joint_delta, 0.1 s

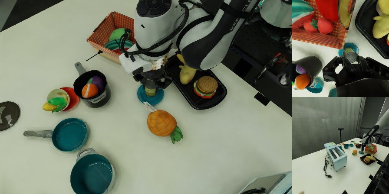R joints -2 40 -9 -120 13 159 -51, 546 -126 47, -1 -2 -100, -51 86 -1, 42. Camera 791 121 650, -30 -34 -89, -74 67 0

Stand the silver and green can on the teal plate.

R488506514508511502494460
